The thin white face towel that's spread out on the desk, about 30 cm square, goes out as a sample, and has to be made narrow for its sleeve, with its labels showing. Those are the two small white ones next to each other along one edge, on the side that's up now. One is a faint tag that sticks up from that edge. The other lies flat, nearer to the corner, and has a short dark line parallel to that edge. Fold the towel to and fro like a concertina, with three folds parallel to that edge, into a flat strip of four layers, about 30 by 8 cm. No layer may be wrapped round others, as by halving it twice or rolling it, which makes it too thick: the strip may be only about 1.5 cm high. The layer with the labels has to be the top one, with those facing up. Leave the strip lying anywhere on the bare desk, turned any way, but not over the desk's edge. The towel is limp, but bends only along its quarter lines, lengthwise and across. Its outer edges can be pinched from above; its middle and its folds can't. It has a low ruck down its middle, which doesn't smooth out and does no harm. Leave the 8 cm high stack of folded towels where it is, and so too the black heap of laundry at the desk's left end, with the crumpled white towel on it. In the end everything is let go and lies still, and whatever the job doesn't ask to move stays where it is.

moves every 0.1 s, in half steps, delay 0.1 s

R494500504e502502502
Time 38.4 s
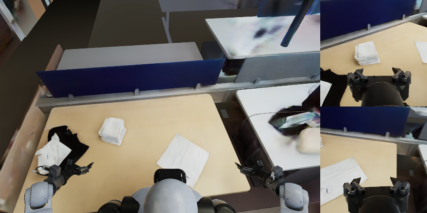C550 R617741349473557577593496536090e610715207 L392742352530559575592504460090e395711209

R476502516502494502500e510506512
R450502533504486506500e524510524
R425500545506480508500e534514538
R403498553506476508500e543516549
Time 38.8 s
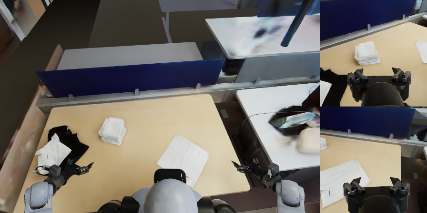C550 R610741353467555577591498541090e613716211 L392742352530559575592504460090e395711209

R379496557508470510500e551516563
R359492556508464510500e557514575
R345492546506462508500e561508585
R334490534506458506500e561498595
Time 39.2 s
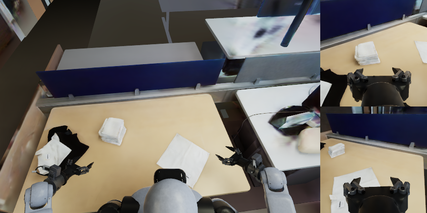C550 R585740364447548570580501560090e624718224 L392742352530559575592504460090e395711209

R330492518504456504500e559486601
R334498502500458502500e557472607
R342506482498458498500e551458607
R358516464496460494500e545442605
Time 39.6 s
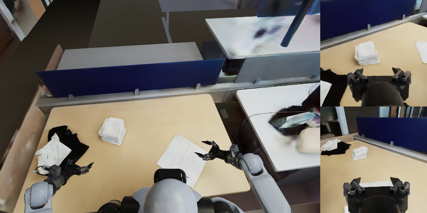C550 R551739367428546552559501581090e636714245 L392742352530559575592504460090e395711209

R377526452494464490500e537426602
R403538443490468486500e527412594
R433548439488472482500e519400584
R463556438488480478500e507390568
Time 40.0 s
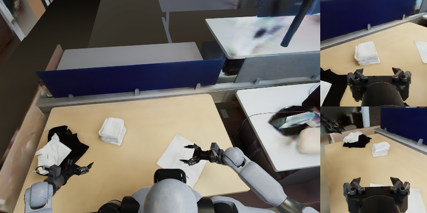C550 R527746356421555528535503594090e642695266 L392742352530559575592504460090e395711209

R491560442488486474500e497386550
R517558448488494474500e488380536
R541558455488500472500e478378520
R560554461488506472500e472384506
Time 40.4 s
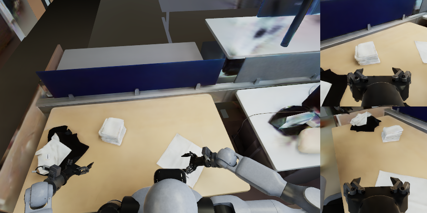C550 R529758346432571518531505595090e641672274 L392742352530559575592504460090e395711209

R574544471490512474500e466392492
R582534477492516474500e462400480
R586526481494518476500e460410474
R582518485496520480500e460422468
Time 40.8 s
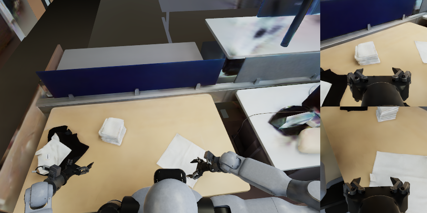C550 R543765342446582520541505591090e635653273 L392742352530559575592504460090e395711209

R578512489498520482500e462436466
R568506489498518486500e464448468
R556502491500516490500e470460472
R542500495500512492500e478472478
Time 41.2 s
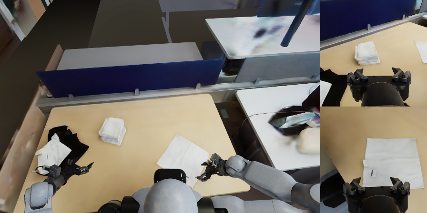C550 R558767340459588525553501585090e627641267 L392742352530559575592504460090e395711209

R524500496500508494500e488484488
R510500498e494494494
hold
hold
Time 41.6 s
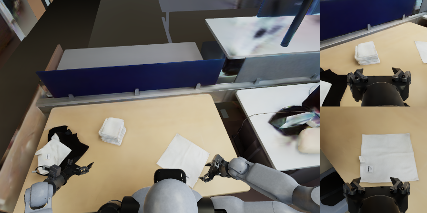C550 R562767339463589527557499582090e625638265 L392742352530559575592504460090e395710209

hold
hold
R502504498500500500460 L518504508498508502460
R502506496500500500460 L534508514498518506460
R504512494500500500460 L564514523496532510460e448446537
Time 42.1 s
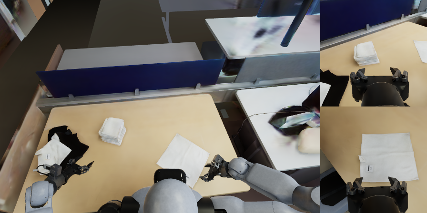C550 R563767339463589527557499582070e625638265 L395742353532560573590505457069e393709211

R504516492500500500470 L582520531494542512470e433436555
R504518488498500502482 L590526531494546514482
R502518488498498502492 L586524531494544514492
R504518488 L588526529494544514500
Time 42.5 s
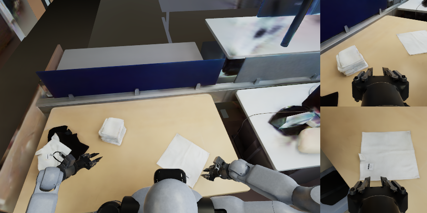C550 R564770338463589527557499582032e625638265 L411746359546565560573511432030e381700224

R504518490 L588526531494544514500
R506518490 L588530529494544514500e445466617
R504518490 L588530529494546514500e454468625
R506518490 L586532525494544514500
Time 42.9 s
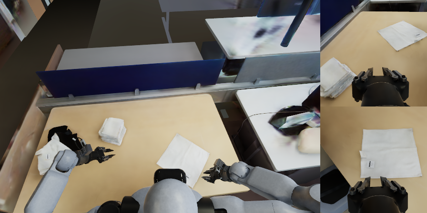C550 R565773335463589526556499583031e626639266 L430751365555573540546514412030e369694246

R506518490 L584530527496544514500
R506518490 L584536523494544514500
R504518490 L584538523494544514500
R506520490 L584542519494544514500
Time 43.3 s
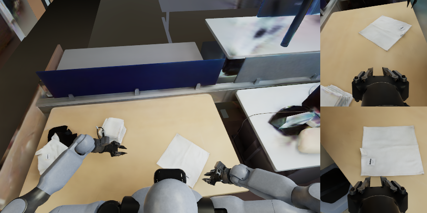C550 R566777334463589526556499583031e627640267 L448758370557580519513514402030e365690274

R506520490 L582546517494544514500
R506518490 L580552513494544514500
R506518490 L578554511494544514500
R506518490 L574560503494544514500
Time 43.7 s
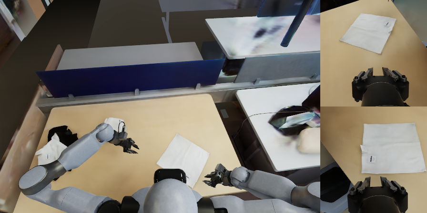C550 R567781331463589526556499583031e628641269 L467768374550586496475510404030e372689307

R506518490 L570566499494544514500
R504516492 L556564493494538514500
R504516492 L544560489494532512500
R502512494 L528546490496524508500
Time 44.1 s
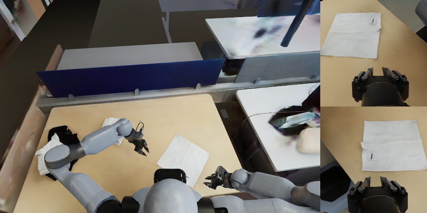C550 R568783330463589526556499583031e628642270 L478779373540590482451504413030e383689326

R502508496 L516534490496516506500
R502504498 L506518496498508504500
L502508500
hold
